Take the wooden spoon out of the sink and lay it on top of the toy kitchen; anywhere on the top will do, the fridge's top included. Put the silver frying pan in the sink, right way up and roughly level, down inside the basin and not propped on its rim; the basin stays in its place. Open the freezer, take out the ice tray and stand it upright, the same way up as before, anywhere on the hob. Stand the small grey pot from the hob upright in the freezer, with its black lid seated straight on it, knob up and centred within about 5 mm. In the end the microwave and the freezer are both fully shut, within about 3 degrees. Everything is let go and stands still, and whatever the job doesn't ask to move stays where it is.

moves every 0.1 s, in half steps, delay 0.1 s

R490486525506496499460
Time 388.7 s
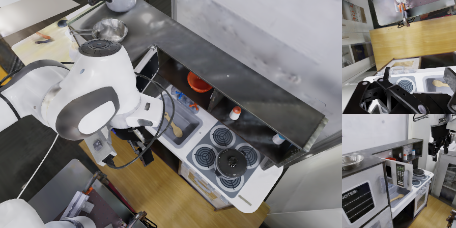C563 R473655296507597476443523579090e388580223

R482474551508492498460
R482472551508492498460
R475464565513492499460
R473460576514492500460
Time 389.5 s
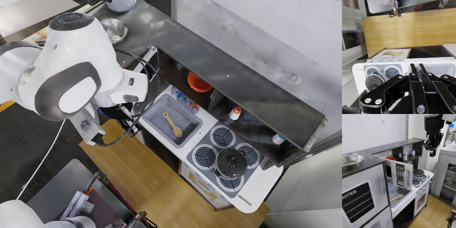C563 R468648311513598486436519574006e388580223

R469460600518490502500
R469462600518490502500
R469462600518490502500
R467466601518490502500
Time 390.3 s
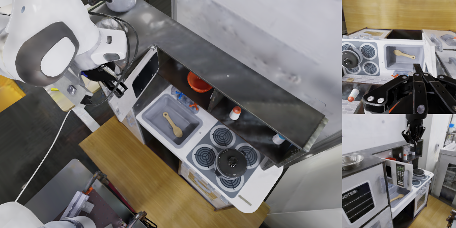C563 R458638339515599505425509566000e393578229

R471494592515492506500
R475496575514494505500
R479502563511496505500
R484504552509498504500
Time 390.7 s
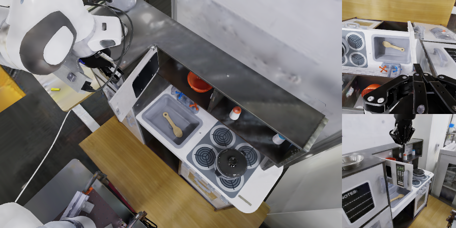C563 R455639350515598511422505562000e396578232

R484506545508498506500
R486506539507500505500
R486506534507500505500
R487504530507500505500
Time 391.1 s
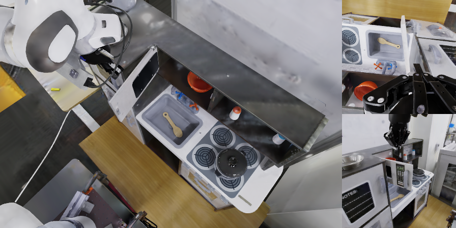C563 R453641354515598513421504561000e397577235

R487504530507500505500
R488504528507502505500
R488504525507502505500
R488500521504502505500
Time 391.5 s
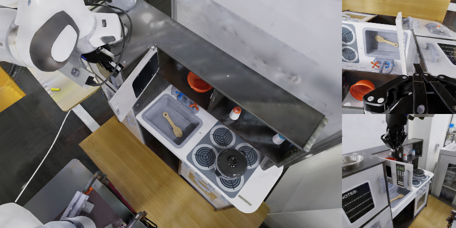C563 R453642357515598515420503560000e398577236

R490498515504502505500
R491496513504502505500
R492494512504502505500
R492494512504502505500
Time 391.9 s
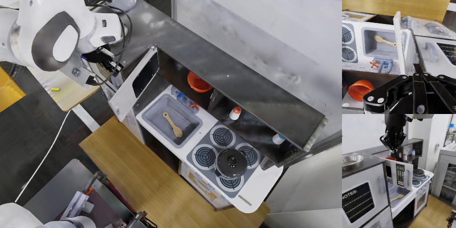C563 R452643358514598515420502560000e398577236

R493494510
R497494508
R498498506
hold
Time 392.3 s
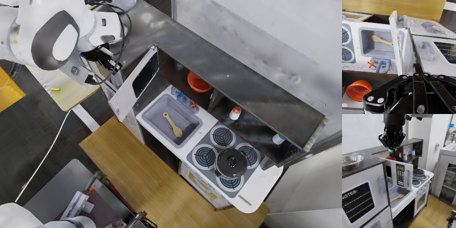C563 R452642359513598516420500561000e398577236

hold
hold
hold
hold
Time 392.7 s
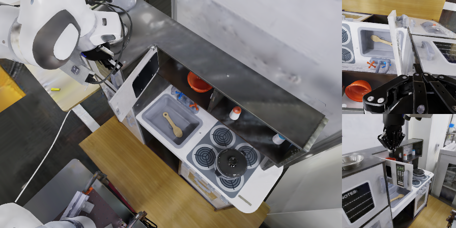C563 R451642359512598516420500561000e399577237

hold
R499526497
R498554499500496500500
R506578495
R513594487501494498500
R541574472502496497500
R563548458505498496500
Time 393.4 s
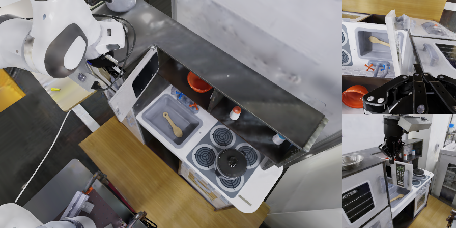C563 R453653360512598517420500560000e400577238

R573522450506498495500
R584508448506500492500
R589502447507502490500
R590500445507502490500
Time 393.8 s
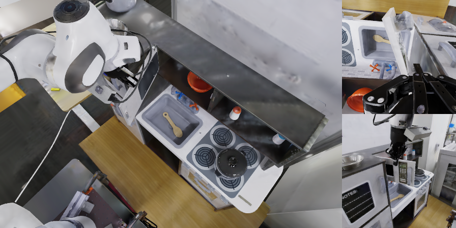C563 R463657356513597519422498562000e401577237

R594498450505502489500
R597498457506504487500
R595498463506504487500
R599502475505504486500
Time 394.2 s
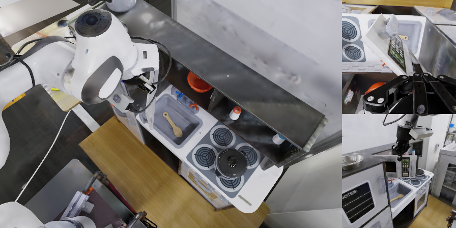C563 R478656351517596524425497566000e402577237

R602506485503504488500
R604508493502504487500
R608506505502504487500
R610504517500504486500
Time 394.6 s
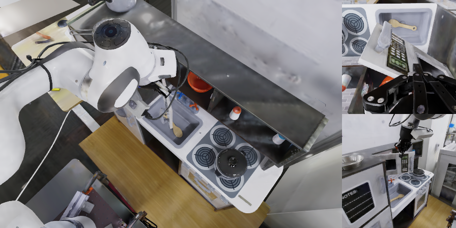C563 R491656351521594527428496570000e405577240

R608502523499502487500
R601502530499502487500
R592500531499502487500
R580500528498502489500
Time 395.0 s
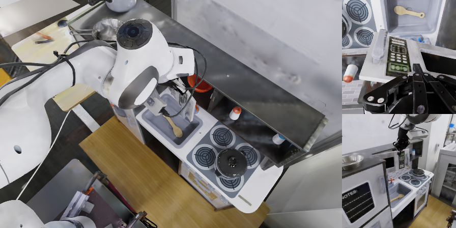C563 R504657355525592529431497572000e412577246

R560500519497502491500
R550498515498502492500
R544496510498502492500
R540496508498502492500
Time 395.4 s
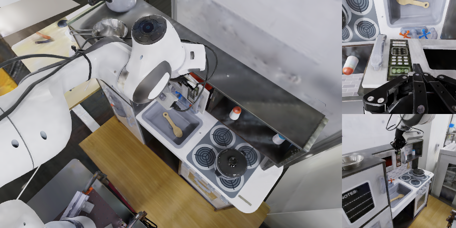C563 R510657359527592529431497573000e416578251

R537496506498502492500
R534496504497502491500
R534498504497502491500
R532498503497500493500
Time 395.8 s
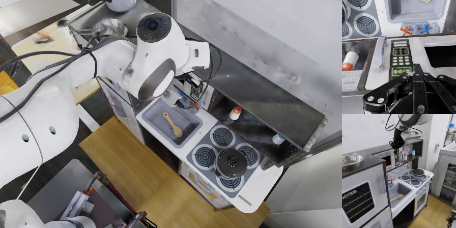C563 R513657361528591529432497574000e418579253

R532498503497500493500
R530496501497500493500
R530496501497500493500
R530496501497500493500
R530496501497500493500
R530496501497500493500
R530496501498500492500
R530496501498500492500
R530496501498500492500
R530496501498500492500
